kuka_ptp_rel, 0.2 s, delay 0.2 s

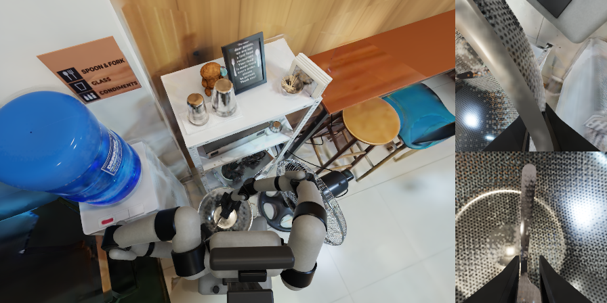R joints -46 14 -106 -73 -10 -15 -31, 186 57 -561, -41 40 -82, 52 84 15, 18. L joints -19 69 -110 -116 -77 43 -16, 95 155 -544, 35 -20 -91, -53 76 -37, 11. Camera 36 56 680, 36 -2 -93, -3 -100 1

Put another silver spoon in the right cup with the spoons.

R: PTP_REL {A1 -3.91, A2 1.73, A3 -0.44, A4 -5.96, A5 2.37, A6 2.10, A7 -0.74}
R: GRIP(20.3)
L: GRIP(0.0)
